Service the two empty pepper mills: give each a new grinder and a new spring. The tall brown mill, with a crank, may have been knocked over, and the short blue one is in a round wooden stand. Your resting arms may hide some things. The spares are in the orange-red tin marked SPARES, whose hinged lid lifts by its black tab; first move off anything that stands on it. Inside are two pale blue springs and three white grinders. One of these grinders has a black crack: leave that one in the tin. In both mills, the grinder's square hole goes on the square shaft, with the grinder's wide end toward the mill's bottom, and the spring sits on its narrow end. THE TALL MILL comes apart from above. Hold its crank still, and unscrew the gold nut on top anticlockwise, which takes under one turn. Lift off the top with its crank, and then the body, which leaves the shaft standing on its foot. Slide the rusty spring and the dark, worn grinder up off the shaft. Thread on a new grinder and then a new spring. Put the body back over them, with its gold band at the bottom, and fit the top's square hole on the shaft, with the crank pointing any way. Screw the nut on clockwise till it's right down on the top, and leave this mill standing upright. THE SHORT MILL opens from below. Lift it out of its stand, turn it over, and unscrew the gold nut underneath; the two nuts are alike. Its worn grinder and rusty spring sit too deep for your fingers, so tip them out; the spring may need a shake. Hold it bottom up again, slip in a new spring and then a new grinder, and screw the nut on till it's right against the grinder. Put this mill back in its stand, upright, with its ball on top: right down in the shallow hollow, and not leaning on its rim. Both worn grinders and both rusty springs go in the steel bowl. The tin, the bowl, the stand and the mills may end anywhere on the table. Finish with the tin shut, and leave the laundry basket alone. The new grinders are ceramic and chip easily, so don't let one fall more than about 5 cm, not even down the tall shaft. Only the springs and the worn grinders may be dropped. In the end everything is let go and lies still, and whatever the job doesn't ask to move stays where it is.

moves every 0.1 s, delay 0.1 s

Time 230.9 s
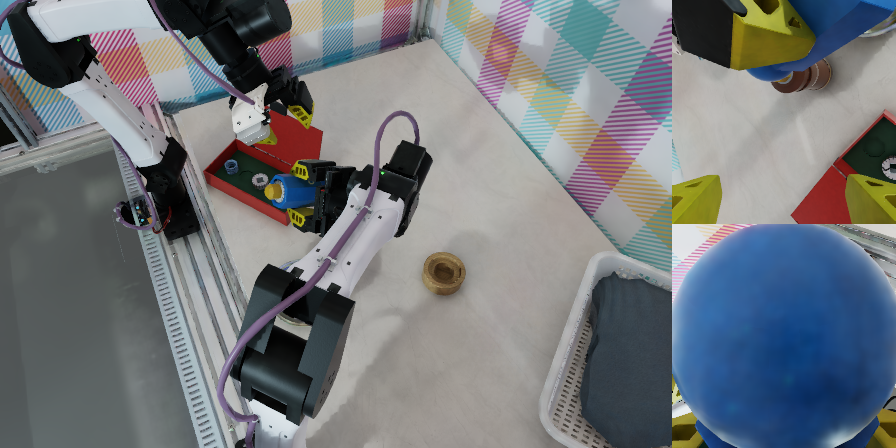C556 R483661372420534550497581441050 L485651396549584477413548488058

R500499500536485478490 L504510511487500506500
R500499500539484475490 L508513513485499508500
R500499500542483473490 L511515520484496508500
R500499500547481470490 L516516521482494509500
R500499500552479467490 L519513515481494508500
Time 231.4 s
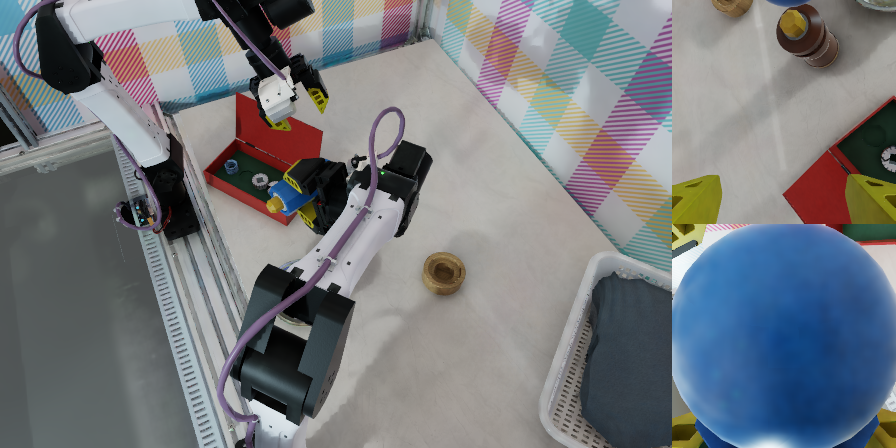C556 R483661372420534550530594484050 L490659408543586472411536473058

R500499500546481471490 L517506508482495505500
R508499500535491473490 L523504505482493504500
R517499499525500476490 L528503504480490504500
R516499499517504481490 L525499501483491502500
R527498499515508480490 L530503497482488504500
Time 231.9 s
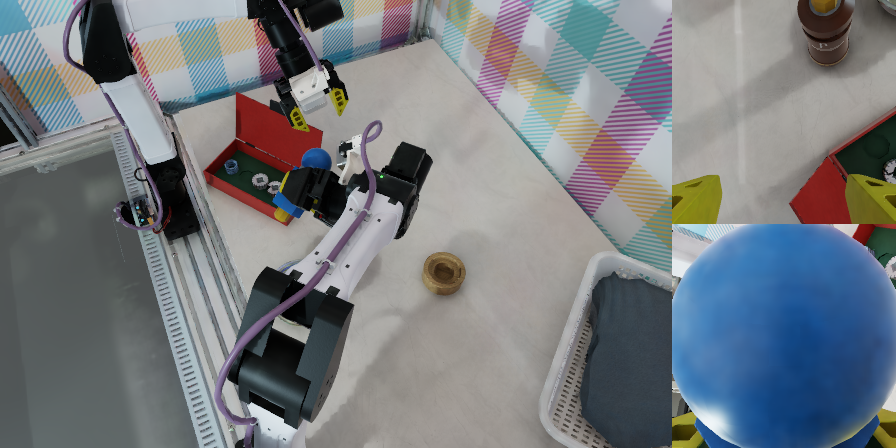C556 R485661371423535553553582522050 L499668414537585462411520459058

R537498500515511478490 L533503493480486505500
R532501500512510481490 L529499492483488503500
R537503500512511480490 L532502486482488504500
R540503500512511479490 L534501480481487505500
R539503500512510480490 L533500478482488504500
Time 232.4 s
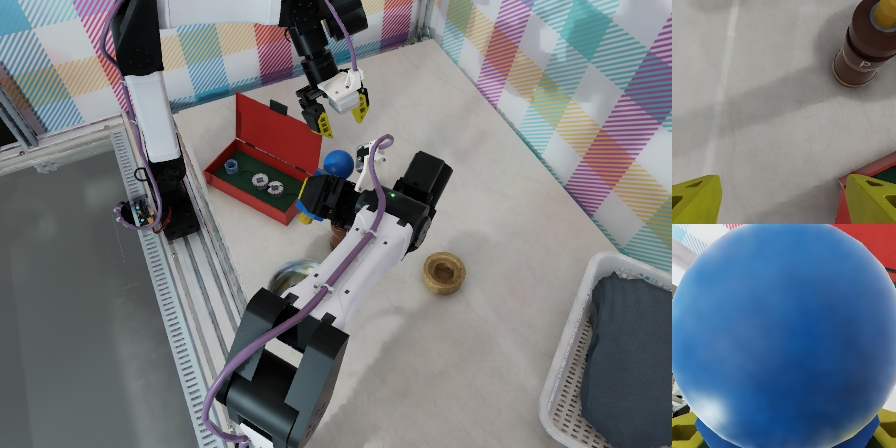C556 R495661371435540565567570523050 L508673414537582456418507444058

R543502500512511480490 L534502472482488505500
R544502500512510479490 L535501469482487505500
R545502499512510479490 L537501466481487505500
R547503499512511478490 L538501464481488505500
R547503499512511478490 L538501462482488505500
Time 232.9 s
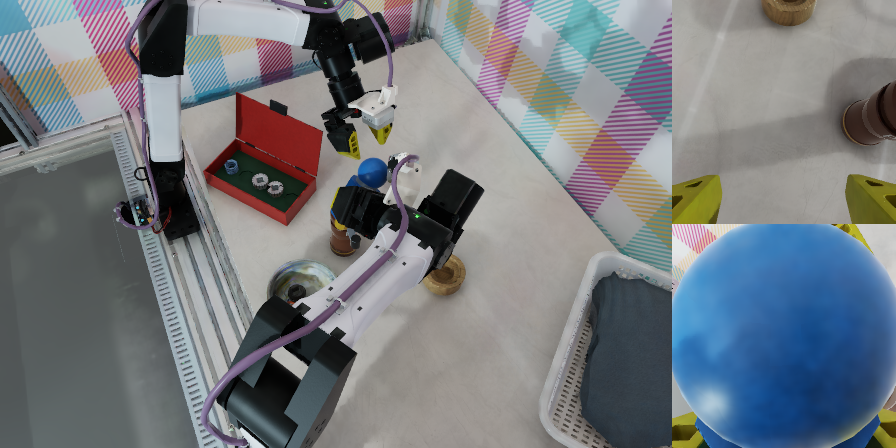C556 R510664369450543575579558520050 L520680405536579450427491433058

R547503499512511477490 L538499461482488505500
R537499500510509480490 L530495468485490503500
R538500501510509479490 L529495468485491503500
R540502501511509479490 L530495465485491503500
R546505500511511478490 L534498459484491503500
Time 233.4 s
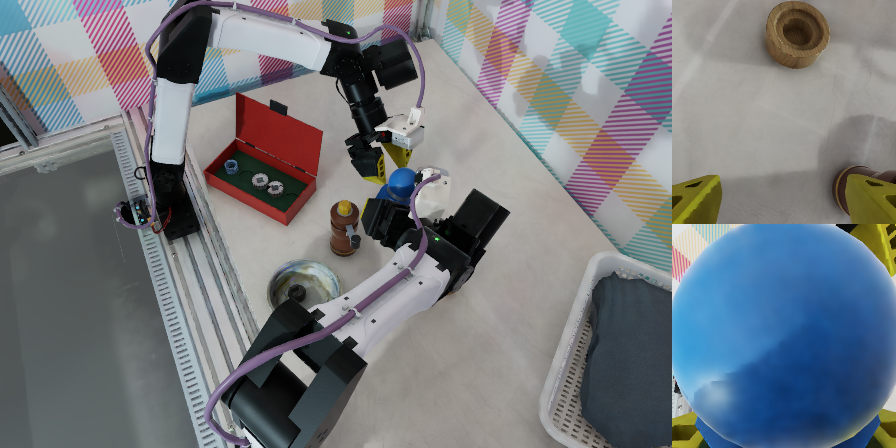C556 R522667368463543582587546516050 L530684395538575446437479426058

R540503500509510480490 L527497464486493503500
R543507501510511479490 L519493476489495501500
R545512502510511478490 L513487488492497500500
R546515501510512478490 L510486492493499498500
R550521501510514477490 L508487493494500498500
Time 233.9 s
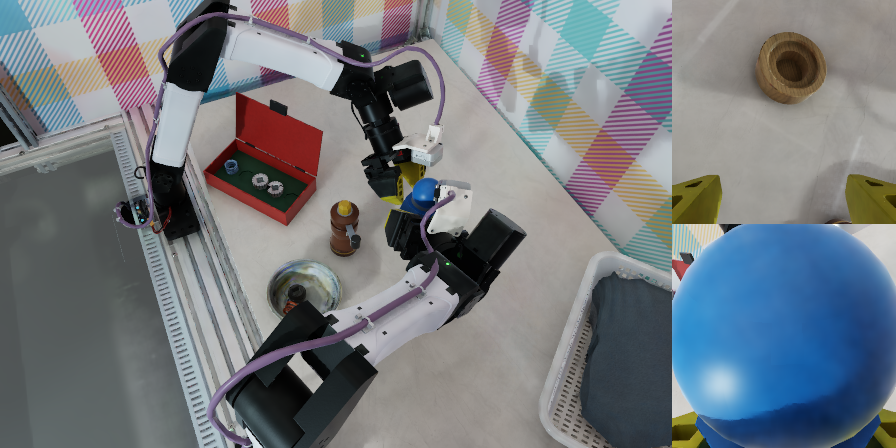C556 R534671366477540589594532510050 L535685387540572444442472423058

R551526502511515476490 L506491493494500499500
R545524503510514478490 L505491493494501499500
R540521503509514479490 L504492494495501499500
R536514503509513479490 L503495496496501500500
R531508503509512480490 L501498497
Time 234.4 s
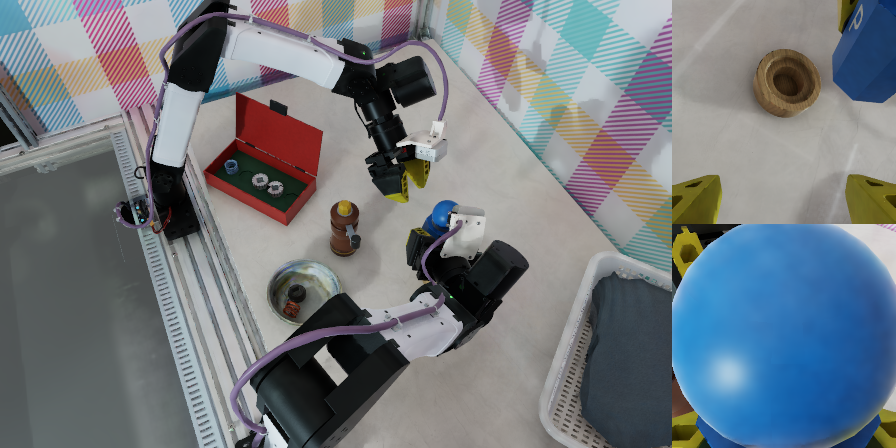C556 R543682366490536593598519503050 L537683386540570441442470424058

R529507502508512483490
R527506501508512485490
R526505500507512486490
R524506499506511488490
R522505499505510489490
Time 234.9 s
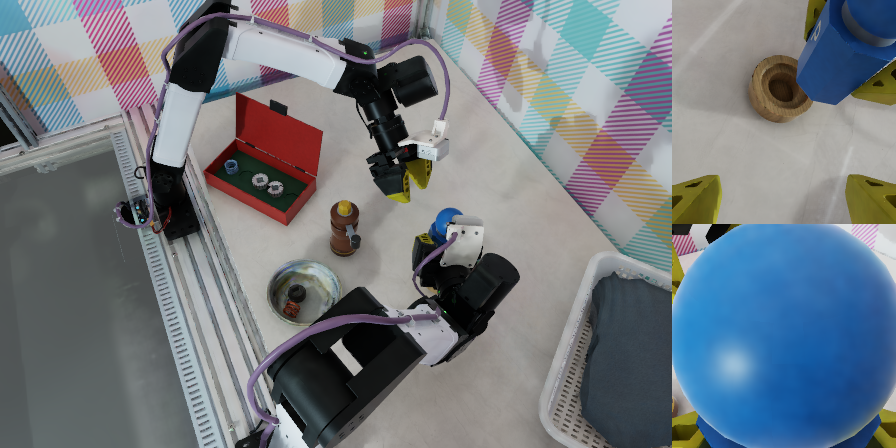C556 R547687367498531595600508499050 L537683385540569439441468425058

R520505499504509491490
R518506498504509492490
R517507498503509492490
R516508497503509493490
R516505497503509493490
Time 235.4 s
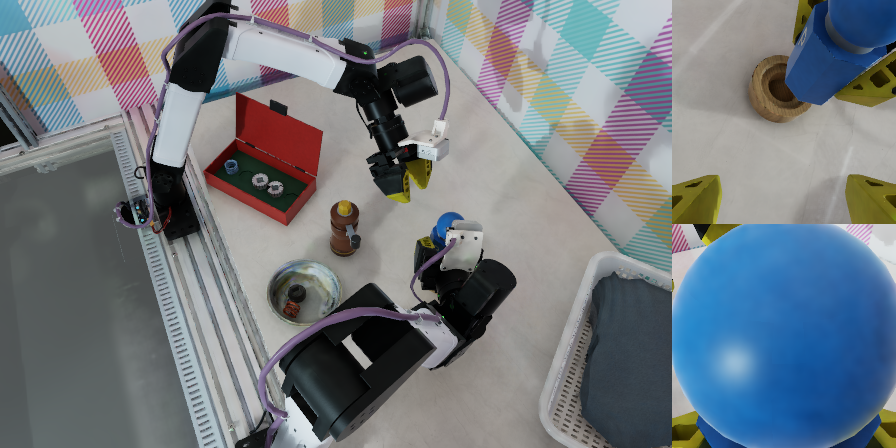C556 R548690367499530595600506499050 L537683385540569439441468425058

R516502497503508493490
R516499498503508493490
R516499498503508493490
R516499498502508493490
R516499498502508494490
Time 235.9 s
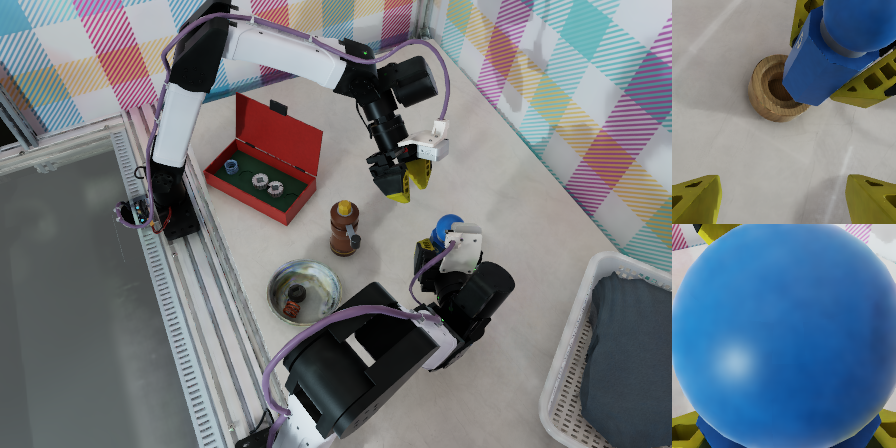C556 R548691367500530595600505498050 L537683385540569439442468425058

R514498498502508494490
R512496499503506494490
R508494500503504495490
R506492502503502496490
R503493501503501497490
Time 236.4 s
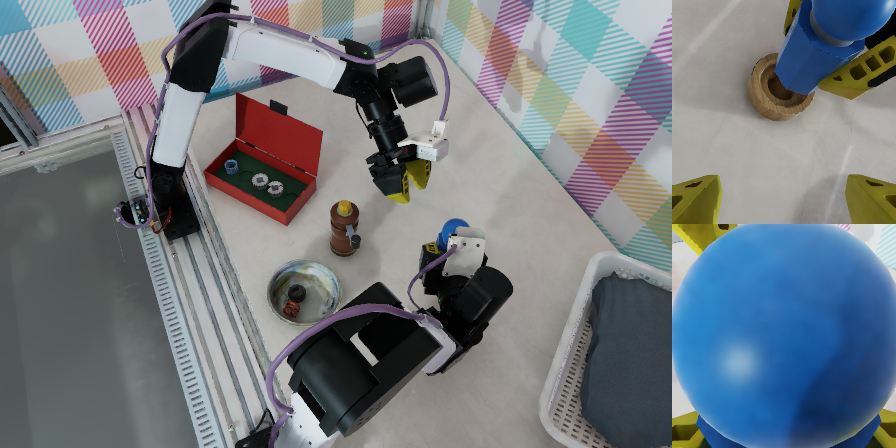C556 R552692366508529595600502491050 L537683385540569439442468425058

R501495501
R500497501
R499500500
hold
hold
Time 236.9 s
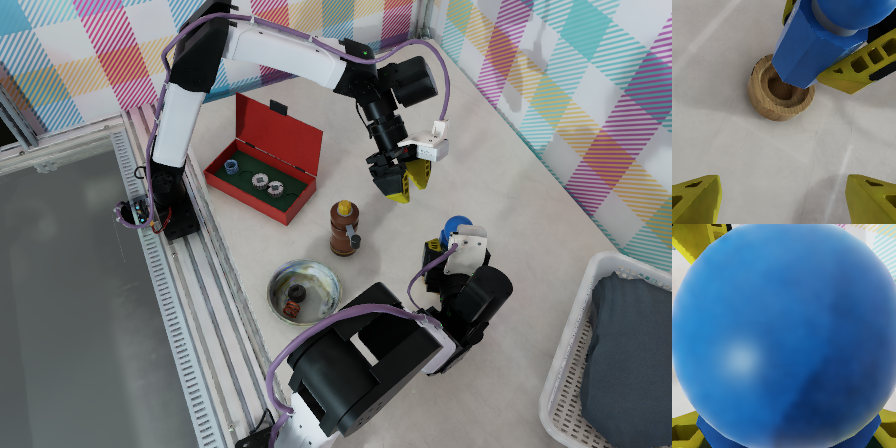C556 R552691366509527596600500491050 L537683385540569439442468425058

hold
R498507499
R498513498
R499517498
R499517499
R500512500
R500504501
